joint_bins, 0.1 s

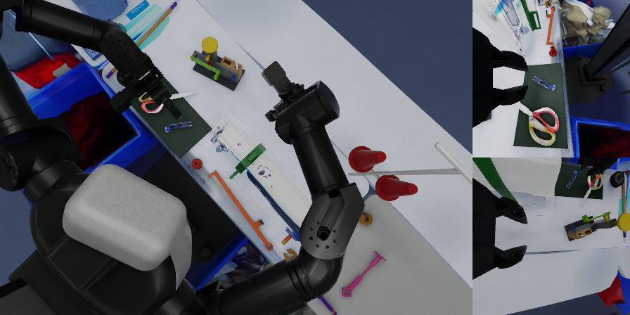R joints 76 -165 -64 -80 -67 45 33, 526 -10 170, 8 24 -97, 99 -9 6, 61. L joints 54 110 21 -119 -46 -35 -17, 273 236 99, -3 -39 -92, 10 92 -39, 37. Camera 263 -78 1104, 5 5 -100, 71 -70 0

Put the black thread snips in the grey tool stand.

128 128 128 128 128 128 128 171 128 135 128 118 121 130 116 104
